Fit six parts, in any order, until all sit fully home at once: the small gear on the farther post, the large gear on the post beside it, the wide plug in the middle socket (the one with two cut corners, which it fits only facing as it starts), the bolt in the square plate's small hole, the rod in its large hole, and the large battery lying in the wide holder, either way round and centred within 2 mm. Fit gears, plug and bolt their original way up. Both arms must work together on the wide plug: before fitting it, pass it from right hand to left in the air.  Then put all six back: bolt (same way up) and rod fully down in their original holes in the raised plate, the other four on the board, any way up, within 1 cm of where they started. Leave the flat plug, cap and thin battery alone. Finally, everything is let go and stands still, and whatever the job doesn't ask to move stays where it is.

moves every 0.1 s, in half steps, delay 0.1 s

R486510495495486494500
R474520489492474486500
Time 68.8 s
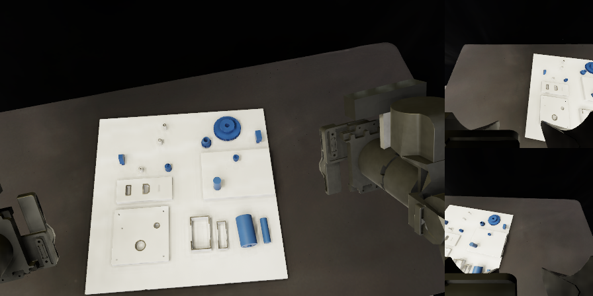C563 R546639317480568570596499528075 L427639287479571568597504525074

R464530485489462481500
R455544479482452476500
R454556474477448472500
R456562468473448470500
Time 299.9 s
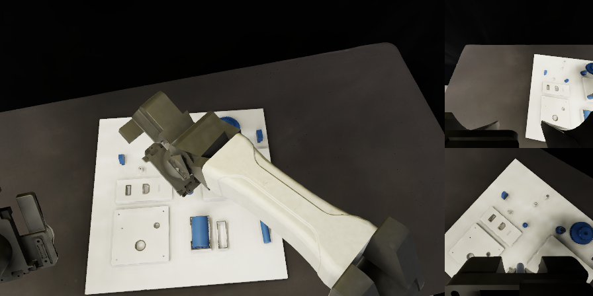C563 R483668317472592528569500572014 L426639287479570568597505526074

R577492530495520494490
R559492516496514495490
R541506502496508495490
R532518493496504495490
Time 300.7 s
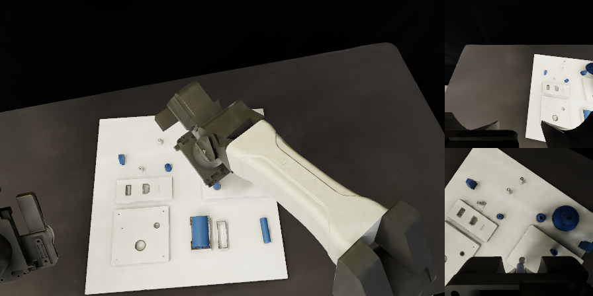C563 R494675322479594526576500565014 L426639287479570568597505526074

R506498505505502504490
R508498504505502504490
R506492505505502504490
R508492504
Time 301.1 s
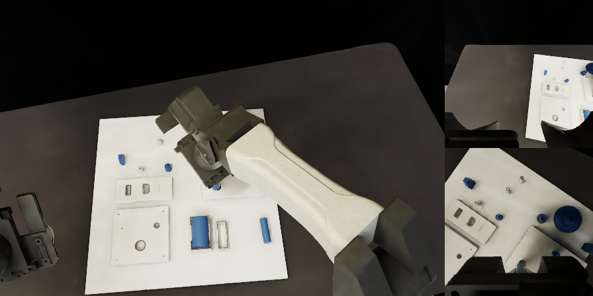C563 R494677322478594526576500565014 L426639287479570568597505526074

R506492505
R507492502
R508488501
R508486501
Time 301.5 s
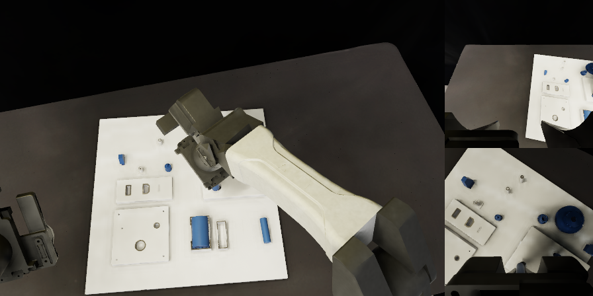C563 R494679323478594527576500565014 L426639287479570568597505526074

R510484503
R511484502
R508482501
R508484501
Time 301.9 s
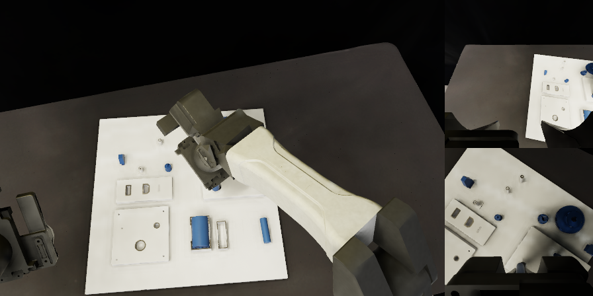C563 R494679323478594527576500565014 L426639287479570568597505526074

R505486504
R504492502
hold
hold
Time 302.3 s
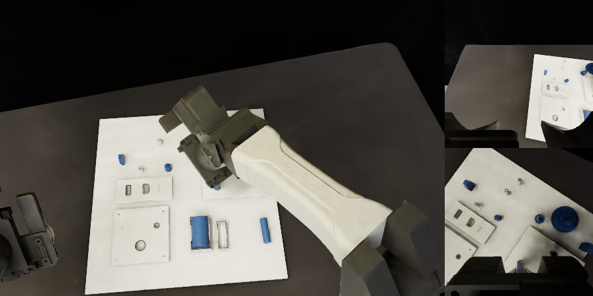C563 R495677323477593528577500564014 L426639287479570568597505526074

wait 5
R502506499499498498490
R502508499499496496490
R502512499
R503516498498496497490
R503520498496496495490
R502520499496496495490
R500518500
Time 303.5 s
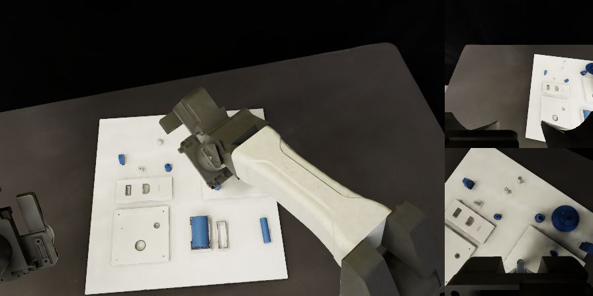C563 R495677323477593528576499565014 L426639287479570568597505526074

R500520500
R502520499
R500520500
R500520500
R500520500
R500520500
R500520500
R500518500
R500516500
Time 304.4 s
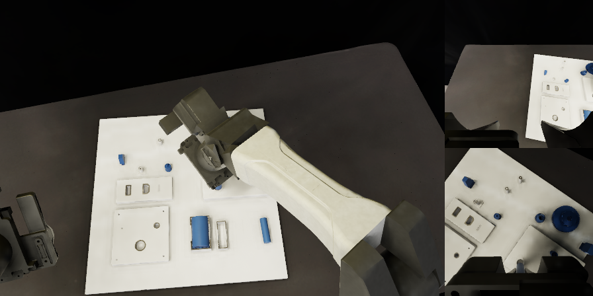C563 R495678323477593528576499566014 L426639287479570568597505526074

R500510500
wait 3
R497502502
R495504504
R493504508501500502490
R492504509502502503490
R490504513
R488506514505500504490
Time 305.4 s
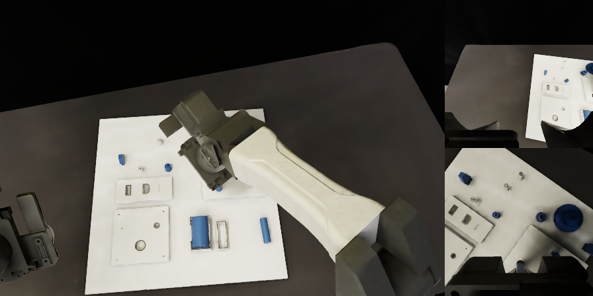C563 R495679323478594527575499566013 L426639287479570568597505526074

R488506514
R490504513
R493502508
R495496506
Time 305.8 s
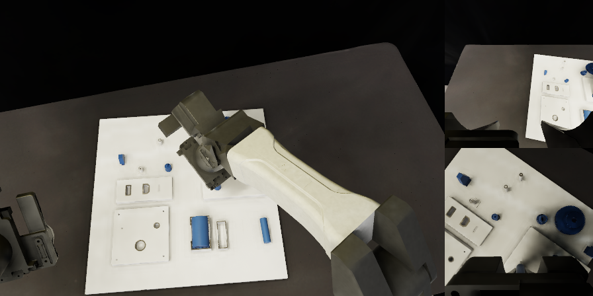C563 R495681324478594527575499566013 L426639287479570568597505526074

R497496502501502502490
R500498500
R500500500500502500490
R500502497
R502502496502502503490
R504504495508502507490
R505506494510502510490
R505506494512502509490
R504504495509502508490
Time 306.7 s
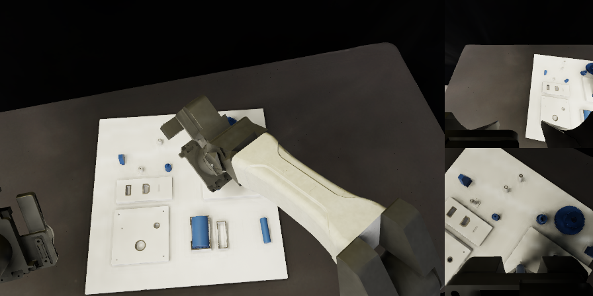C563 R495682323475592531575499566013 L426639287479570568597505526074

R504502495508502507490
R504498495508502507490
R502500496508502507490
R502498496506502505490
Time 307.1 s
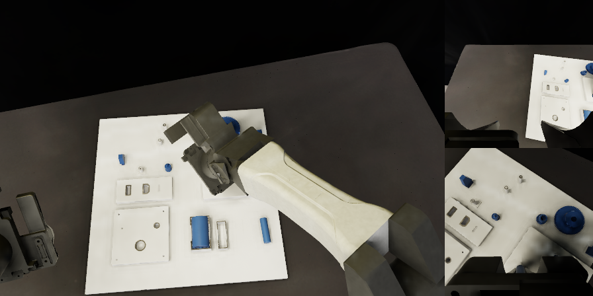C563 R495683323472590534575498566013 L426639287479570568597505526074

R502498496
R502498496
R502500496
R502500496
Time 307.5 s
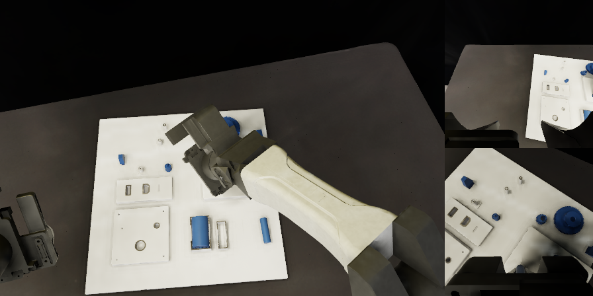C563 R495683323471589535575498566013 L426639287479570568597505526074

R503500498
R503498498
R503498498
R502496496
R502492496
R502492496501502502532
R502492496501502502532
R502492496501502502528
R502492496501502502507
R502492496
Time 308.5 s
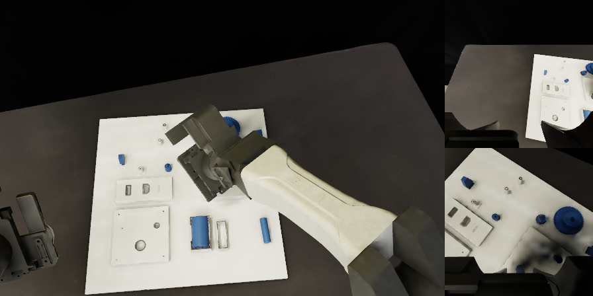C563 R495683323471589535575498566045 L426639287479570568597505526074

R503490498
R500488500
R498486501
R498472501
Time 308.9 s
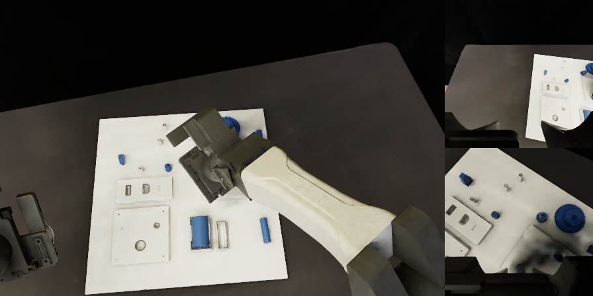C563 R495684323472590535575498566044 L426639287479570568597505526074

R500458503
R500442503
R500428500
R498418501
R502414499
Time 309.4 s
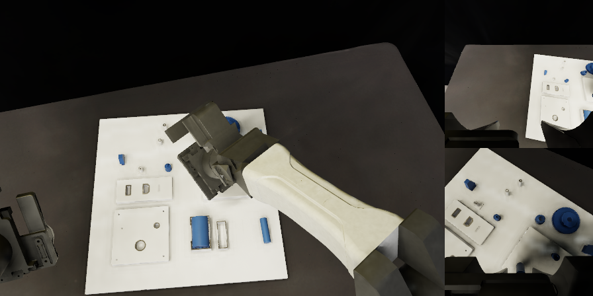C563 R495679323471589536575498566044 L426639287479570568597505526074

R503422490
R505432479
R503450468495492494500
R500464460493484490500
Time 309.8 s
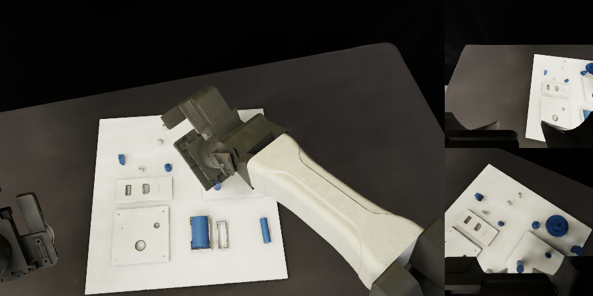C563 R495669324470588537576498565044 L426639287479570568597505526074

R492472456491468484500
R490476453490456480500
R488482454489448478530
R490500450487444475530
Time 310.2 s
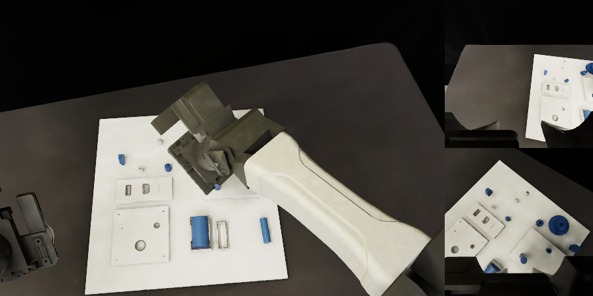C563 R494664320471589534568495573050 L426639287479570568597505526074

R492520442481440471518
R490530436477440469500
R488530434477440469500
R487524435479440471500
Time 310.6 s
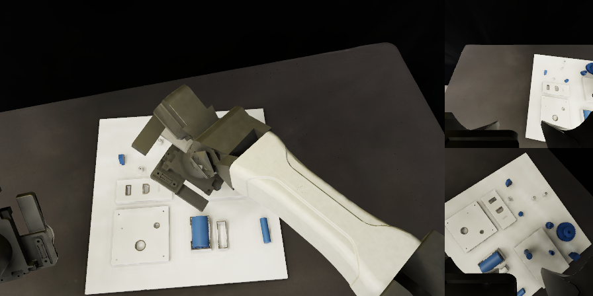C563 R493663315474593525548490587075 L426639287479570568597505526074

R489520438479440471500
R490520440479440471500
R494522445479440471500
R497524445479440471500
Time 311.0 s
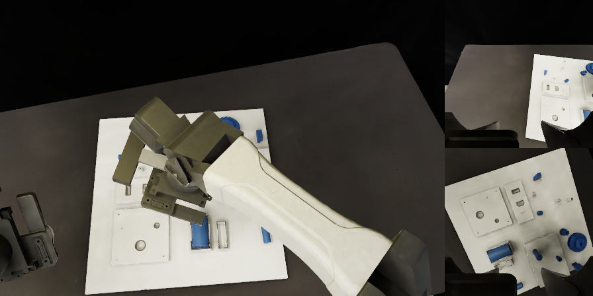C563 R491663308480597514519490598075 L426639287479570568597505526074

R498526447478446474500
R498526450479452475500
R497528452483466483500
R494532455484478489500
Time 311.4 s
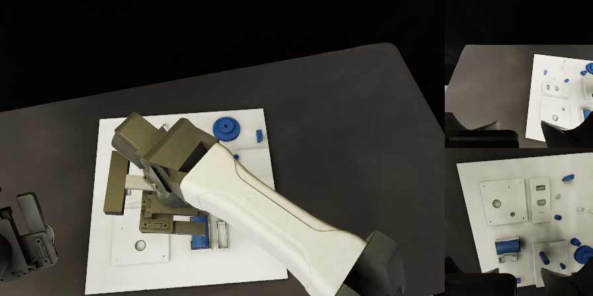C563 R490664304487599507499493600075 L426639287479570568597505526074

R495540464487486492500
R499550471487490492500
R493546480490492497500
R486542488494494502500
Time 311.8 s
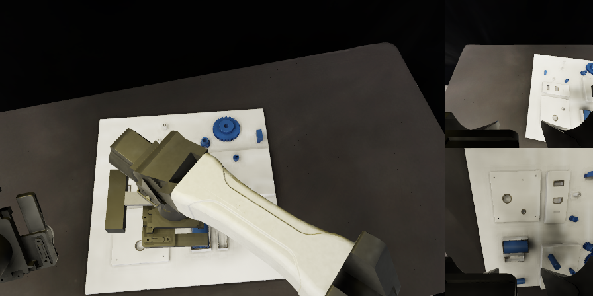C563 R492669300493600503494497600075 L426639287479570568597505526074

R483544490495494504500
R483542490496494505500
R481540491496494505500
R480536493496494505500
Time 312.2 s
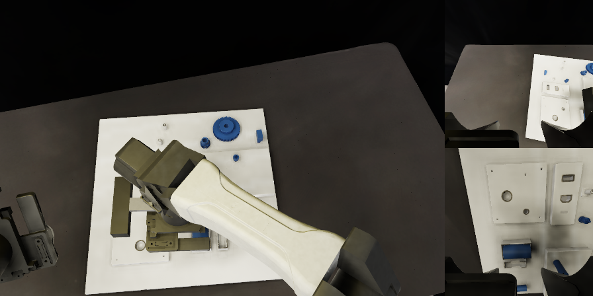C563 R493675299494600502494498600075 L426639287479570568597505526074

R480524493498494507500
R481524491496494505500
R484524489495494504500
R484524489495494504500
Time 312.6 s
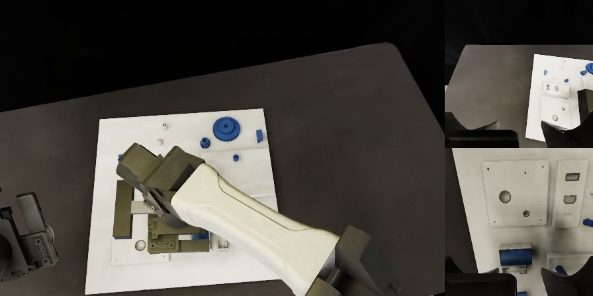C563 R492679300493600502494497600075 L426639287479570568597505526074

R484522489495494504500
R487524490495494504500
R486526488495494504500
R488522487494494502500
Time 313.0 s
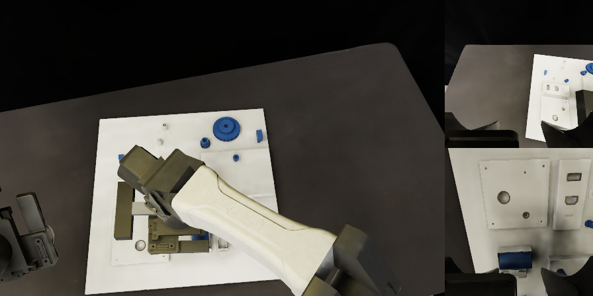C563 R492681300493600503494497600075 L426639287479570568597505526074

R486514488495494504500
R484510489495494504500
R486510488494494502500
R488510487494494502500
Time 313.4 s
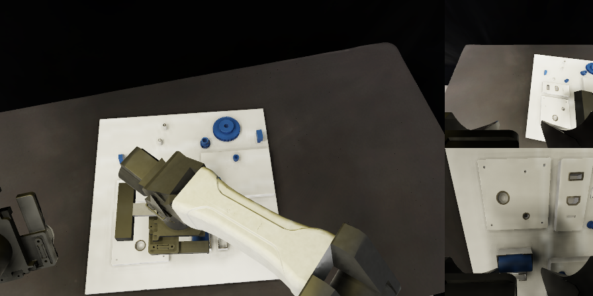C563 R492682300492600503494496600075 L426639287479570568597505526074

R489510486494494502500
R490510487494494502500
R494510492496496501500
R496508495
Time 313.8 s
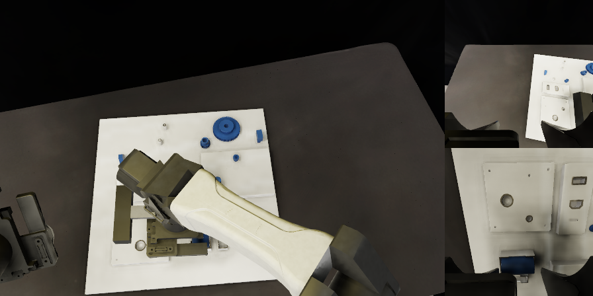C563 R490682299491600502492498600075 L426639287479570568597505526074

R500508500
R500508500
R500508500
R501506502
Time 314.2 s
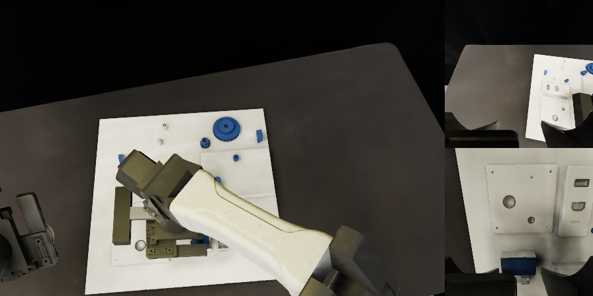C563 R490682298491600501491499600075 L426639287479570568597505526074

R501504502
hold
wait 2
R501498502500500500495
R500498500500500500495
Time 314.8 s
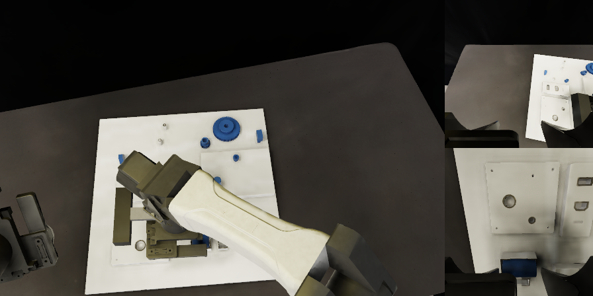C563 R490683298491600500491499600070 L426639287479570568597505526074

R501498502500500500491
R500498500500500500491
R500498500500500500491
R500498503500500500491
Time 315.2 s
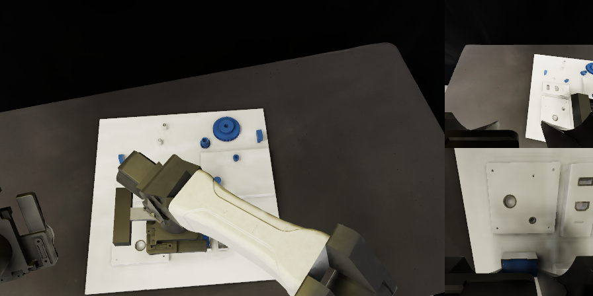C563 R490683298491600500491500600058 L426639287479570568597505526074

R500498503500500500495
R500498503500500500491
R500498503500500500495
R500498503500500500495
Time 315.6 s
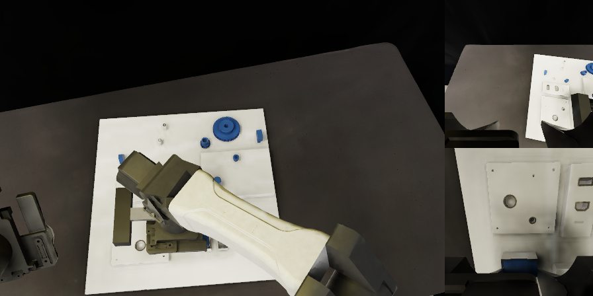C563 R490683298491600500491500600056 L426639287479570568597505526074

R500498503500500500495
R500498503500500500505
hold
hold
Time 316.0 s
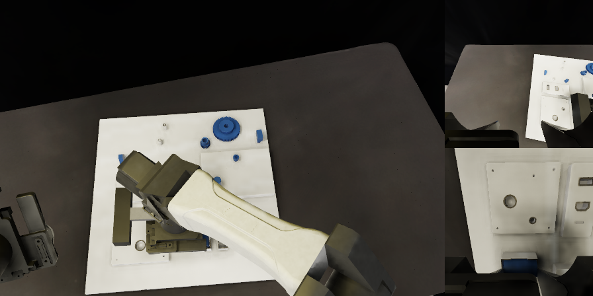C563 R490683298492600499491500600056 L426639287479570568597505526074

R500494503
R498488501
R498482501
R498476501
R501474502
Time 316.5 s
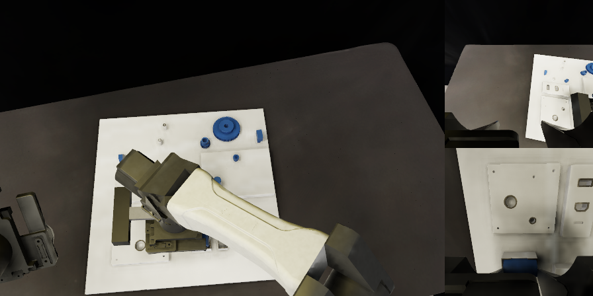C563 R490682298492600499491500600056 L426639287479570568597505526074

R501474502
R501468502
R501462502
R503450500
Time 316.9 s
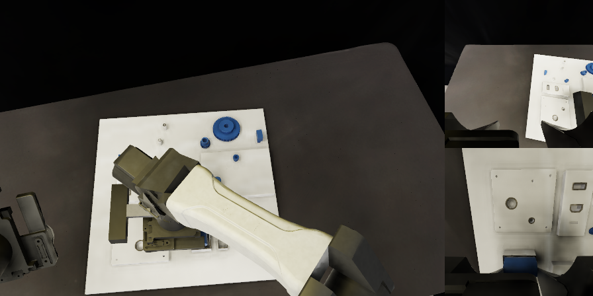C563 R489678298490600498490501600056 L426639287479570568597505526074

R507444500
R515446494
R522450489497502492500
R532456486494502489500
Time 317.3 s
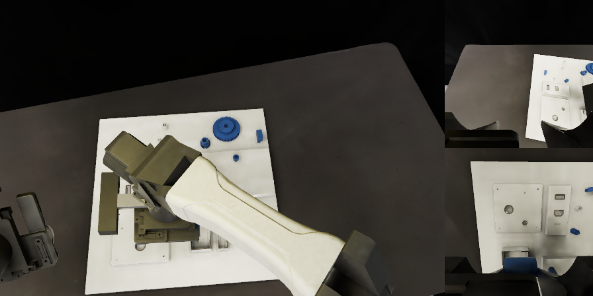C563 R486670300486599502490497599056 L426639287479570568597505526074

R539460486494502489500
R552474486496498488500
R560484488496496488500
R567486490497496490500
